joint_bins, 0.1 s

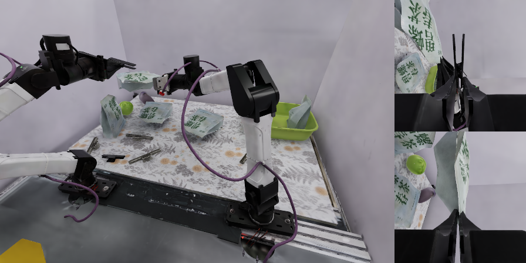R joints 41 107 82 19 -40 -86, 374 135 292, 14 98 -11, 16 9 98, 0. L joints -26 34 56 -28 -24 -81, 236 230 388, 100 -3 -9, 8 -20 98, 11. Camera -365 -186 576, 80 17 -57, 20 -98 -1

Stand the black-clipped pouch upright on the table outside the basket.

128 128 128 128 128 128 0 127 128 128 128 126 128 0
